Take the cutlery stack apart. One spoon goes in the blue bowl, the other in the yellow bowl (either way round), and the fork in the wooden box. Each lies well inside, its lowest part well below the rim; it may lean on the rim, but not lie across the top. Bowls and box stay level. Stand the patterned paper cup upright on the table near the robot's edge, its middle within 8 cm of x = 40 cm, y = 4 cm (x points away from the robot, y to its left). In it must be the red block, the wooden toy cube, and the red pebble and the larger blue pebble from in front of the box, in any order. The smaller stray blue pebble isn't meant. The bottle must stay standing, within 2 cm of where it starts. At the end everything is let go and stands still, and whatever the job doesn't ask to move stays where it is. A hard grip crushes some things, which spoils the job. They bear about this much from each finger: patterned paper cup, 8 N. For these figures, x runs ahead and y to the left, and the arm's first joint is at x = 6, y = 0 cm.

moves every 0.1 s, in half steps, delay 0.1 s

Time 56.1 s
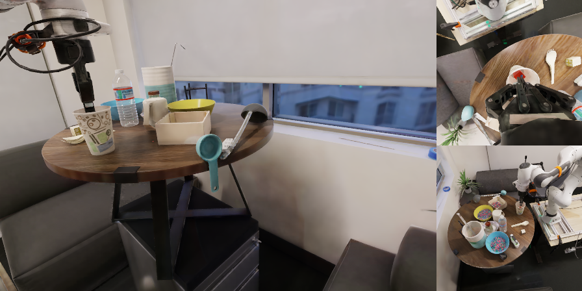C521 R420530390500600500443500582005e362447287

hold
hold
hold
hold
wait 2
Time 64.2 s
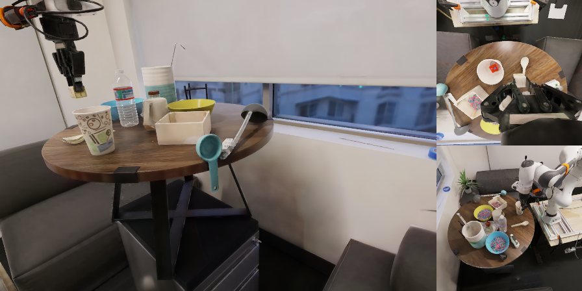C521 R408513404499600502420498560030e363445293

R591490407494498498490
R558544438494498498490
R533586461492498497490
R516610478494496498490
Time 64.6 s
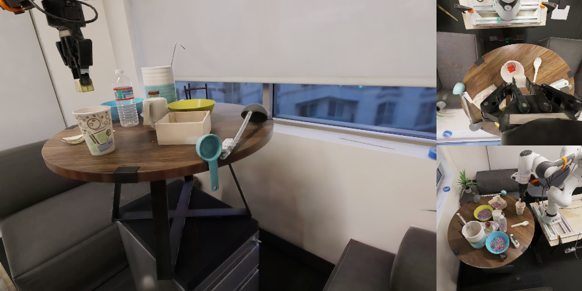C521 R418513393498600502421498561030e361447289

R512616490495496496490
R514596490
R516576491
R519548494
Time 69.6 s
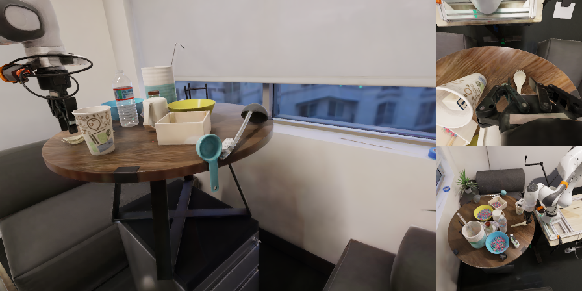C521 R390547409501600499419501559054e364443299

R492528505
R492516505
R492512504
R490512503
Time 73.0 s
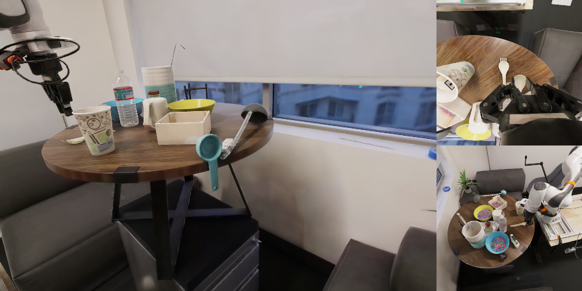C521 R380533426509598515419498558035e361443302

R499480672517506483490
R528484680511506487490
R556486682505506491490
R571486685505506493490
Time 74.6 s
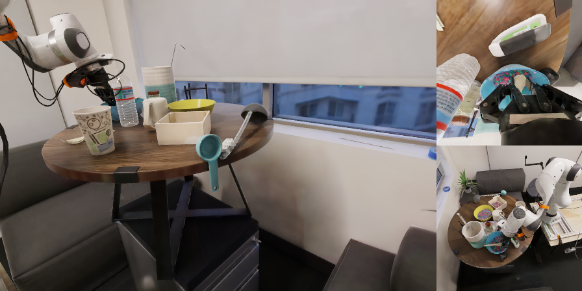C521 R393546482519594530419498559035e376447352

R508496496502504494490
R508496496502504494490
R506496496502504494490
R504496495
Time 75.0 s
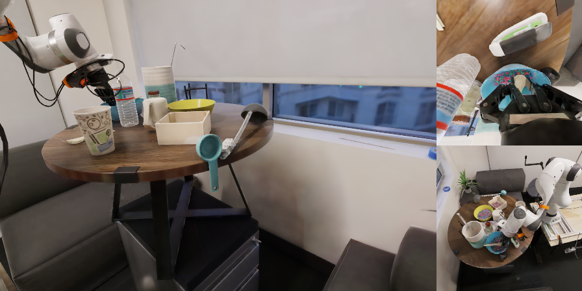C521 R394546482521593530420499560035e376447352

R501494496
R499494496
R499494496
R499494496
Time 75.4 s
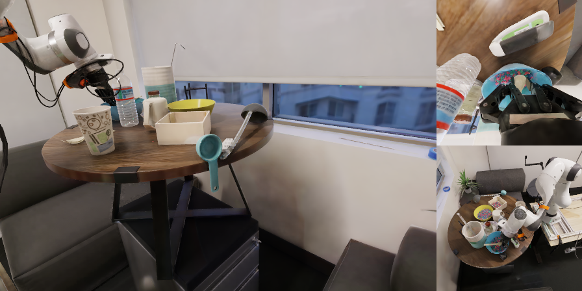C521 R394546482522593530420500560035e376447351

R499496496
hold
hold
hold
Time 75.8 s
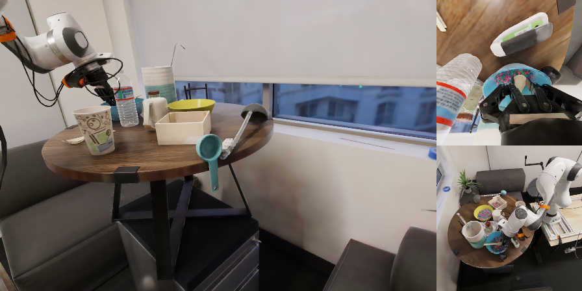C521 R394545482523593530420500560035e375446351

hold
hold
R499502502500500500514
R499502502500500500514
R499502502500500500514
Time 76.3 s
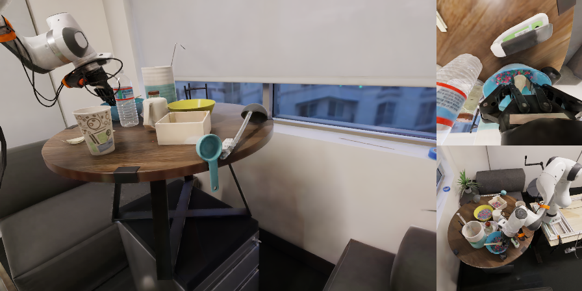C521 R394545482523593530420500560041e375446351

R499502502500500500508
hold
hold
hold
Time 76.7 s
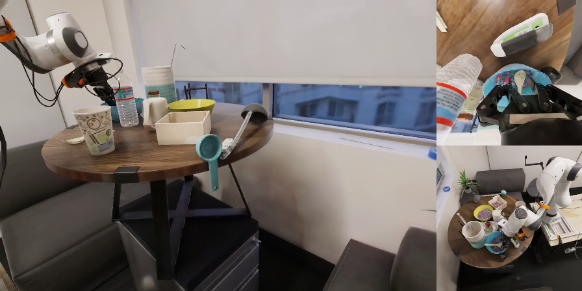C521 R394545482523593530420500560049e375446350

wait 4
R501482503
R501462503
R499434496497500501500
R496412488
R475406444489498507500
R454408403483496513500
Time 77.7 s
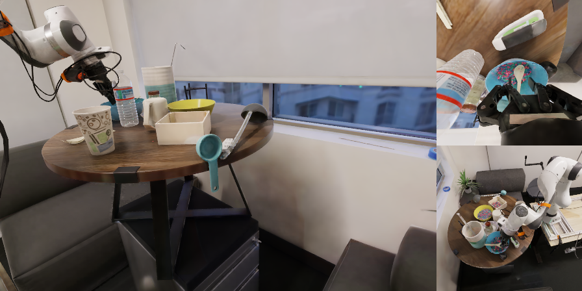C521 R395537482524592531421500562049e373445346

R444424361480494514505
R443440333480494514505
R458462310479494516500
R470478300477494517500
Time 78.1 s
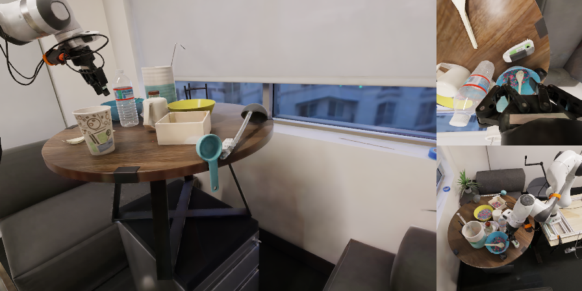C521 R389527467519595524421500562055e369442335

R487492295477492517500
R499500298479492518500
R502510301478492520500
R503518303477492522500
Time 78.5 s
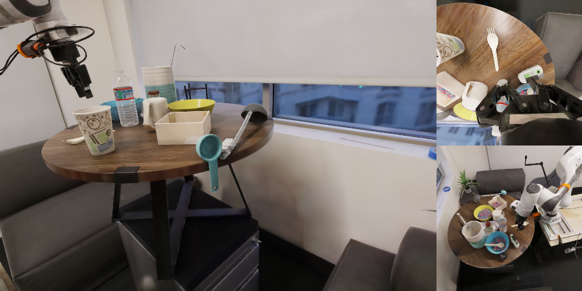C521 R389526437511599511421502562055e363441314

R499538327482492519500
R494554351487492519500
R485580399490492516500
R482598438493494514500
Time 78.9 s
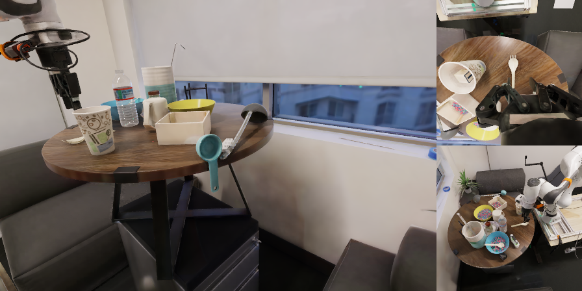C521 R392534414505600502421503561055e360443301

R480600472496494511500
R484600492501494509500
R487580502501494509500
R487562506502494507500
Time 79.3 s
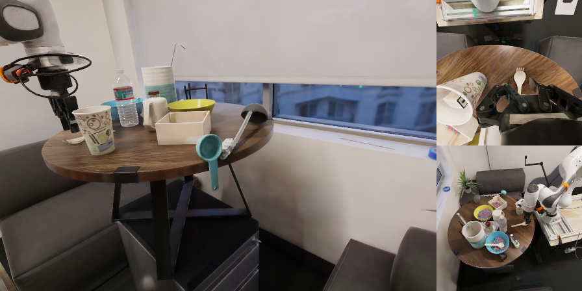C521 R391548409503600499421503561055e360443301

R488536510502494507500
R489518513502494507500
R489506513502494507500
R489500513504494508500
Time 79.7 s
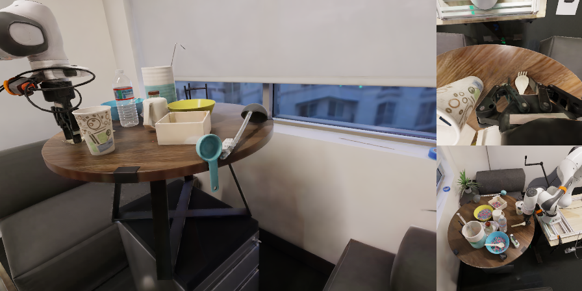C521 R391553409503600499420503560055e361442303

R489500513504496506500
R490500511504496506500
R491500507502496505500
R494500504
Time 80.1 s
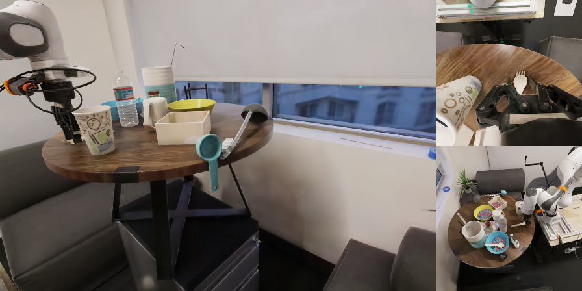C521 R390553410501600500420500559055e361442303

R497500503
hold
hold
hold
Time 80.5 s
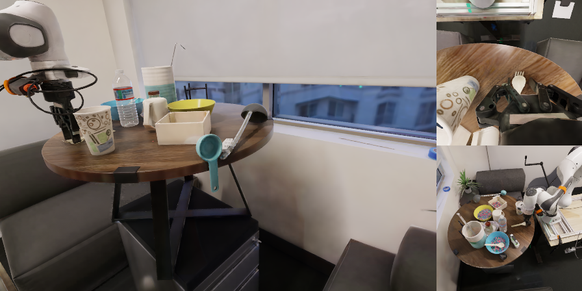C521 R389553411500600500419500558055e361442303

hold
hold
R504498501
R504498501
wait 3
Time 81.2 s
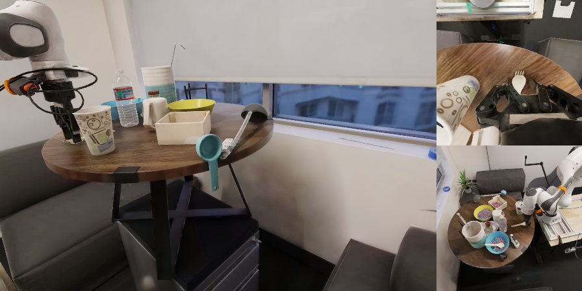C521 R389553411500600500419500559055e361442304

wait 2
R501500498498500499460
R501500498498500499460
R501500498500500500460
R501500498500500500460
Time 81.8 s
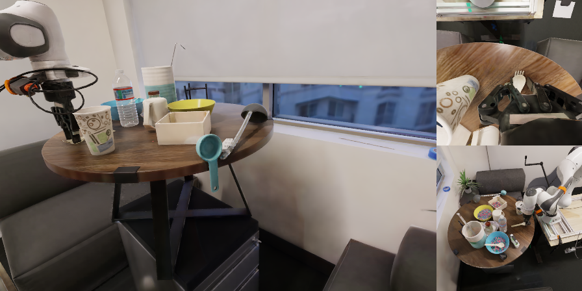C521 R389553411500600500419500559036e361442304

R501500498500500500464
R499500497500500500464
R499500497500500500464
hold
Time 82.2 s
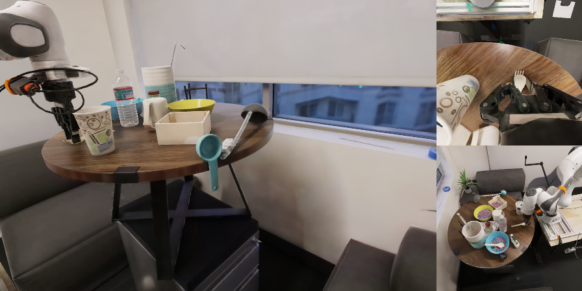C521 R389553411500600500419500559036e361442304

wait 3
R499482497
R499462497
R499432497
R499406496
R500370494500494500490
R503346492503490499490
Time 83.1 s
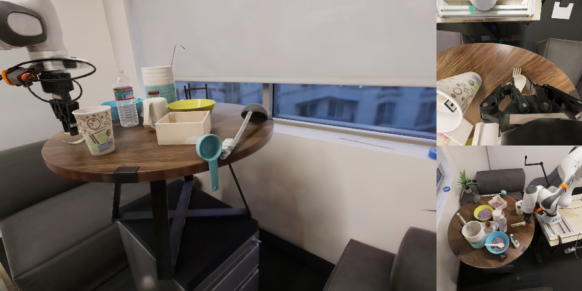C521 R389545412500600500419500558036e360443302

R526342492503488499490
R550348491504488499490
R598384489504476499490
R639416486505466498490
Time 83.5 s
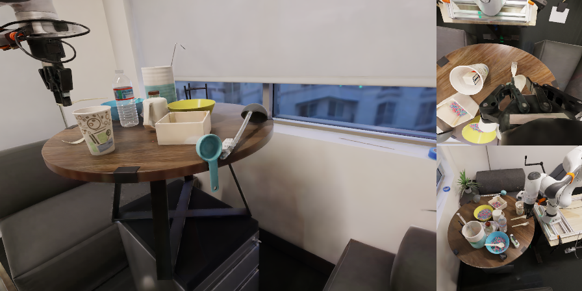C521 R391523412500600503415498553036e358444296

R668456488505460498490
R680482491505460498490
R683504506503460497490
R685514524503460497490
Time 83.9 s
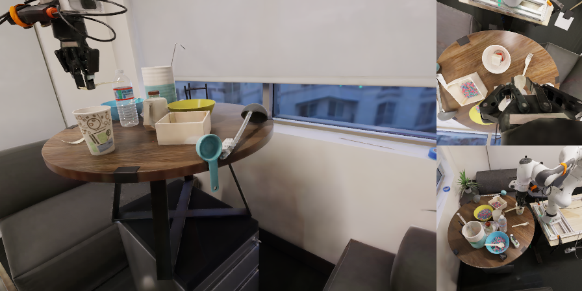C521 R416515409498600509406495535036e363443299

R682520549506458496490
R682524566506454494490
R675528587508450495490
R666532605510446495490
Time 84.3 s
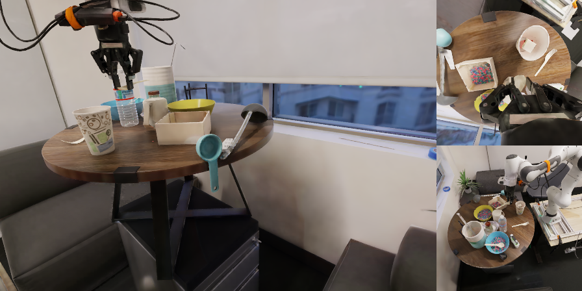C521 R441518414498599513401496513036e372441312

R656534622512444496490
R649536635512444496490
R645544640512440496490
R643550641513436494490
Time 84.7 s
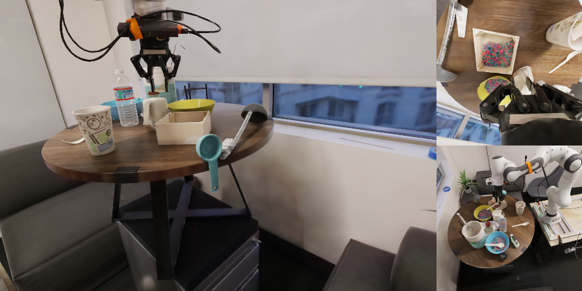C521 R461523430493598519401496485036e383443332

R625562620508448495490
R606574596504464495490
R569584561501476496490
R540586538503482497490
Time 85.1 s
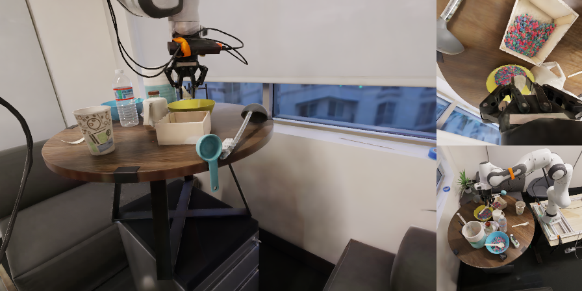C521 R476534444490597521407498464036e392450350

R522570523503488497490
R514552516503494497490
R509528512
R507512509
